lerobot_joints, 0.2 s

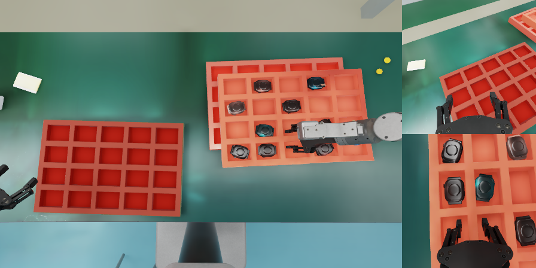R joints 32 64 -57 -81 14 -3 63, 356 -270 62, -2 54 -84, 100 4 1, 40. L joints 46 18 -60 -119 -13 28 -69, 251 436 198, 74 -30 -60, -38 -93 0, 72. Camera 293 -3 735, 11 0 -99, 1 -100 0
{"right_j1.pos": 31.8, "right_j2.pos": 63.6, "right_j3.pos": -56.8, "right_j4.pos": -81.1, "right_j5.pos": 14.1, "right_j6.pos": -3.3, "right_j7.pos": 62.6, "right_grip.pos": 56, "left_j1.pos": 45.5, "left_j2.pos": 18.2, "left_j3.pos": -59.7, "left_j4.pos": -119.2, "left_j5.pos": -13.2, "left_j6.pos": 27.9, "left_j7.pos": -69.0, "left_grip.pos": 100}

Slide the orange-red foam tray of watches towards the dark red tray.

{"right_j1.pos": 31.9, "right_j2.pos": 63.8, "right_j3.pos": -56.6, "right_j4.pos": -81.4, "right_j5.pos": 14.2, "right_j6.pos": -3.2, "right_j7.pos": 62.8, "right_grip.pos": 58, "left_j1.pos": 45.5, "left_j2.pos": 18.2, "left_j3.pos": -59.7, "left_j4.pos": -119.2, "left_j5.pos": -13.2, "left_j6.pos": 27.9, "left_j7.pos": -69.0, "left_grip.pos": 100}
